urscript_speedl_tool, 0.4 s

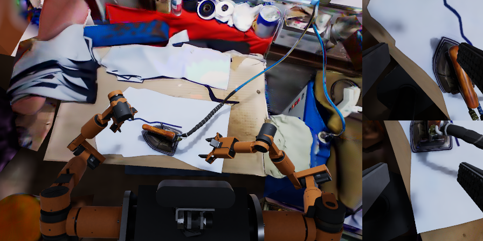R 101 1170 362, -56 80 23, 41 2 91, 73. L -255 1149 468, -9 99 7, 67 0 74, 72. Camera 1380, 0 92 39, 100 0 0

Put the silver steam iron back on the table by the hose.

speedl(in_tool([0.077, 0.020, 0.058, 0.07, 0.03, 0.04]), a=5) # right
rq_move(1) # right
speedl(in_tool([0.002, -0.001, 0.000, 0.00, 0.00, 0.00]), a=5) # left
rq_move(1) # left
